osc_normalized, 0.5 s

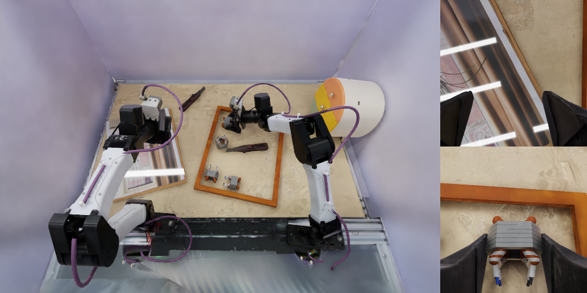R 468 40 36, 15 92 -36, 99 -12 10, 55. L 302 299 167, 75 -9 -65, -12 -99 0, 78. Camera -118 30 856, 48 4 -88, 9 -100 0

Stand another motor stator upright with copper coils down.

[-0.056, -0.057, 0.012, -0.486, -0.233, 0.242, 0.67, 0.000, 0.000, 0.000, 0.000, 0.000, 0.000, -0.81]
